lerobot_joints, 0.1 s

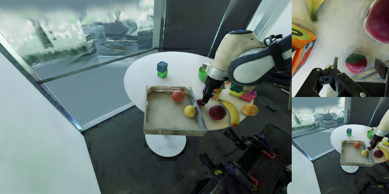R joints -48 19 37 -139 -24 152 -14, 478 -65 40, -2 0 -100, -42 91 1, 71. Camera 315 438 493, 58 -39 -72, -55 -83 0
{"j1.pos": -47.8, "j2.pos": 19.0, "j3.pos": 37.0, "j4.pos": -139.1, "j5.pos": -23.6, "j6.pos": 152.2, "j7.pos": -14.0, "grip.pos": 81}

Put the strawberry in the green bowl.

{"j1.pos": -44.0, "j2.pos": 23.0, "j3.pos": 32.9, "j4.pos": -137.3, "j5.pos": -28.6, "j6.pos": 155.0, "j7.pos": -9.6, "grip.pos": 81}
